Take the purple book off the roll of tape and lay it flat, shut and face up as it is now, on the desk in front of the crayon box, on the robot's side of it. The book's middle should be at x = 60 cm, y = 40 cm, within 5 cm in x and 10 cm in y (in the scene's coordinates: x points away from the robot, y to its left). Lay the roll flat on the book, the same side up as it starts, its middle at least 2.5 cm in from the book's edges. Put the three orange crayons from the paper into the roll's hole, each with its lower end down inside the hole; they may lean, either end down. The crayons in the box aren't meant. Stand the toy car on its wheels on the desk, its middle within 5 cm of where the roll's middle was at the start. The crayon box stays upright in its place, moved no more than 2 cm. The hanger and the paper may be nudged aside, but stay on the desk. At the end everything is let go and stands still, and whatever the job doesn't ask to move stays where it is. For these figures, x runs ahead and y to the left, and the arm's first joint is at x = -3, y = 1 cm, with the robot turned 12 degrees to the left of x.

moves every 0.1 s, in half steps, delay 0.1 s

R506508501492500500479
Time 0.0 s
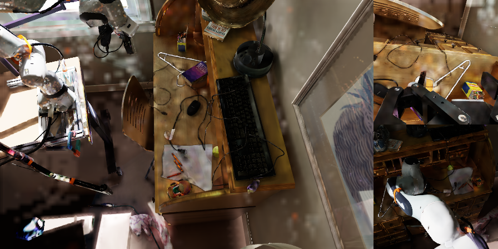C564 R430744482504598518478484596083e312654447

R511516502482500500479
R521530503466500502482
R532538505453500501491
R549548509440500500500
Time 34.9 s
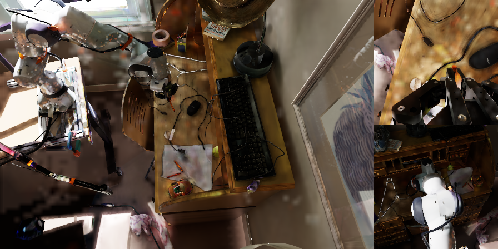C564 R476794437507600493591496541006e367672447

R454468678527524510494
R456470677527524510494
R456470677527524510494
R456472679527524510494
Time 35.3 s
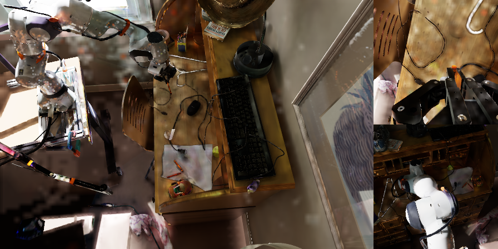C564 R473791464505600505595494530006e364670453

R456472679525524510494
R458470679526524512494
R460470678526524512494
R466468679527524510494
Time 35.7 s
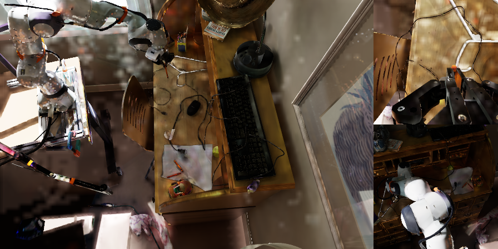C564 R469788492503599517598494519006e363669458

R473468679527524510494
R477470680527522508494
R483474681525522509494
R488482684524524507494
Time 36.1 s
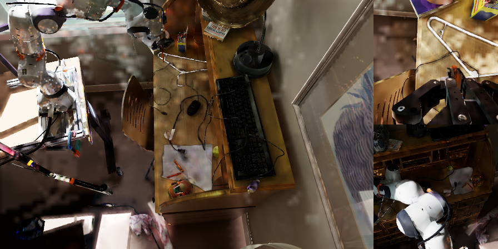C564 R464784522501596530600496507006e362670464

R493490687524522507494
R494496689524522507494
R495504688522520507494e527544570
R497510686520518506494e528550576
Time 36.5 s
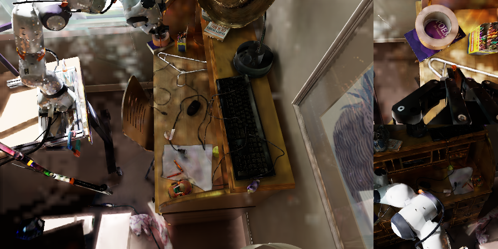C564 R461782546503592538600498499006e363672470

R500516675515514505494
R504520662513512503494
R508524636509510502494
R511526615509508502494
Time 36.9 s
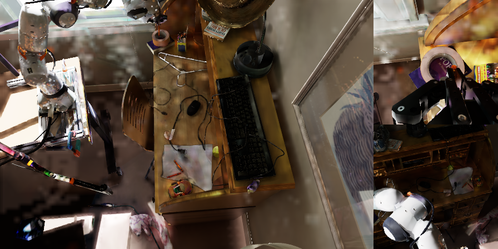C564 R458784573504589545600500492006e367679480

R513540579504506501494
R513552553504506501494
R513562521
R513566501
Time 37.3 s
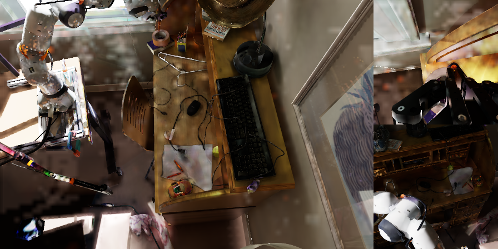C564 R457789582504588547600500491006e369684485

R510566489
R506564484
R504558483
R500554482
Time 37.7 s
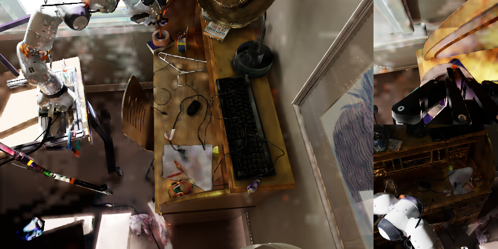C564 R459800580505589546599500488006e372689487

R495534489
R493518496
R492504502
R493496504
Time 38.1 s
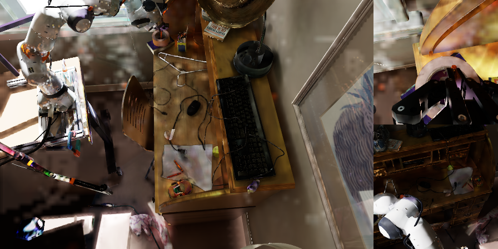C564 R459806578505589546599500488006e374691487

R492496502
R494498499
R495498497
R495498497
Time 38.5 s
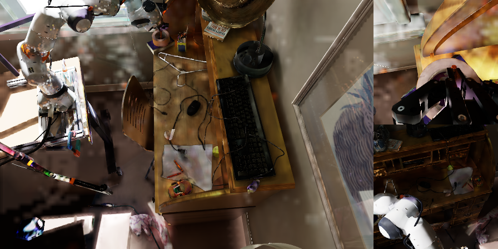C564 R459806579505588547599500489006e374691487

R497498497
R497496497
R497496497
R498496499
R498496499
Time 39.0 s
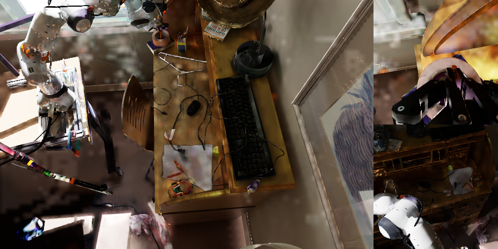C564 R459806579505588547599500489006e374691487

hold
hold
hold
hold
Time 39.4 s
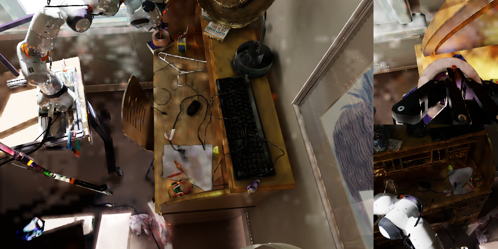C564 R458805579505588547599500489006e374691486

hold
R502500500500500500516
R502500500500500500516
R502500500500500500515
R500500500500500500507
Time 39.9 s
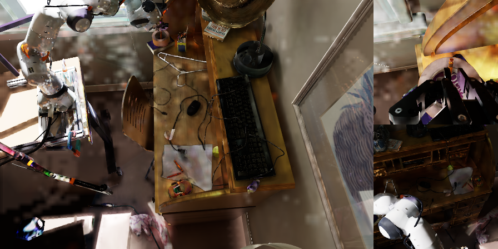C564 R458805579505588547599500489018e374691486

R499482496
R500462490
R499438471498498500500
R499422453
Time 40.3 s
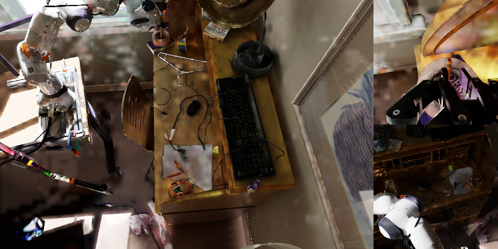C564 R459802578506588548599499489022e373688485

R501432409490494502500
R507450373486490503500
R513472337482484504500
R518488317480482503500
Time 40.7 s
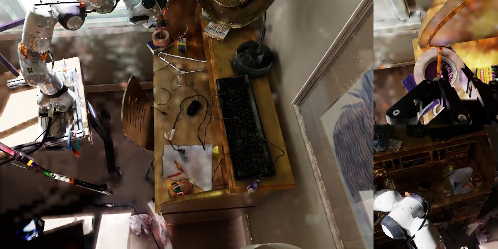C564 R461793568505589546600499491022e370682480

R518496309478480501500
R516498309475480500500
R511498312475478500500
R509498315475478500500
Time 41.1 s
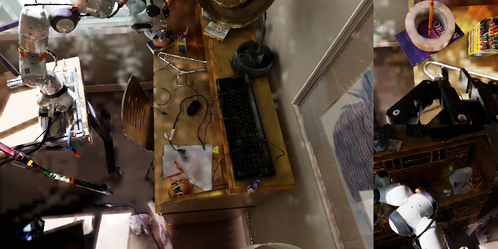C564 R466792540502592539600499498022e369677471

R507498315475478498500
R509498315473478498500
R507498313473476498500
R507496315473476498500
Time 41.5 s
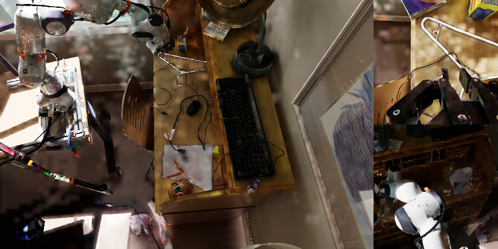C564 R469792513500596529600497508022e367673464

R507496315474476496500
R509496315474478496500
R509498313474478496500
R509498313473476498500
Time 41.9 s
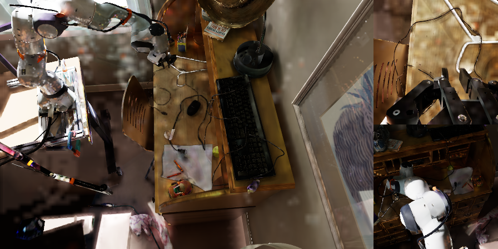C564 R472792482502598517598495519022e366671457

R509498315473476498500e499498478
R510496317475476498500e501500479
R512496318475476498500
R512496318475476498500
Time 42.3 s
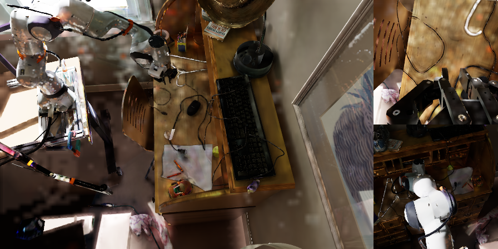C564 R474792458503600508596495528022e365671453

R516498317475478498500
R524502315474478496500
R532508314474478494500
R540514314474476494500
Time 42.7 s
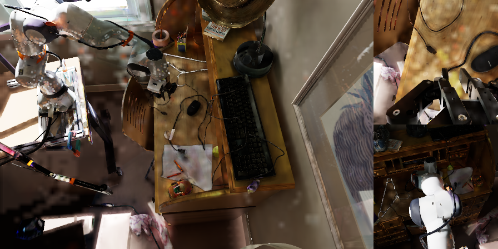C564 R474791431504600499593496537022e366671448

R546526312474476494500
R550532311472476494500
R554540310474478494500
R554546312474478494500
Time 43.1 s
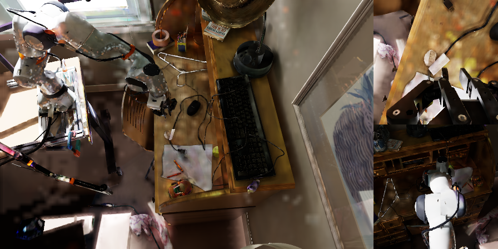C564 R476793404509599490589496545022e369674442

R556550314474478494500
R557554316474478494500
R558556328476478493500
R557556341478480493500
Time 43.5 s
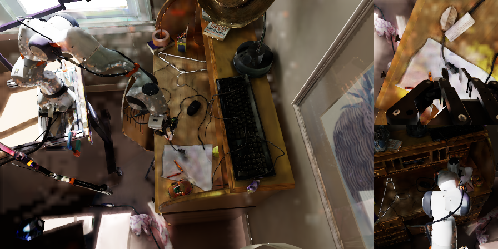C564 R479799379514597482585497553022e374681434

R556552363480482494500
R555548384485484495500
R552540409486486495500
R548534427489486496500
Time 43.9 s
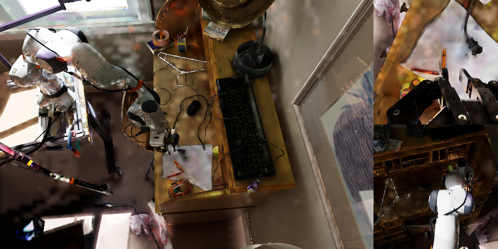C564 R482806359518596477582499558022e379690426

R542524451491488498500
R538516470493490497500
R533510484494492499500
R531508491494494499500e516526500
